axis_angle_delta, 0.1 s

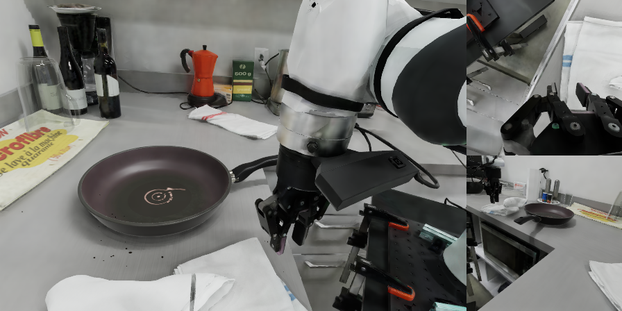R 327 189 82, 0 0 -100, 55 83 0, 38. Camera 280 534 389, 36 -82 -45, -90 -44 8

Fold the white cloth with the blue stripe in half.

position: 0.5 0.3 -1.0; rotation: 0.00 -0.02 -1.00 1.5; gripper: 3.9
